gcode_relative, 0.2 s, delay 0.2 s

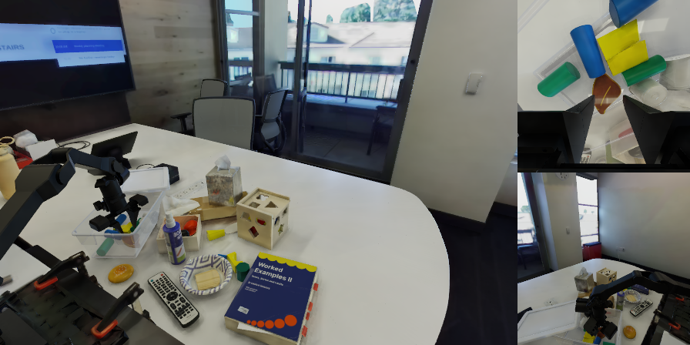R 443 251 54, 5 -12 -99, 100 -8 6, 43. Camera -10 -533 640, 79 44 -43, 48 -87 -1

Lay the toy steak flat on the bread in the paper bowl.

G91 G1 X0.0 Y-0.1 Z-4.7 A0.0 B0.0 C0.0 S42.8
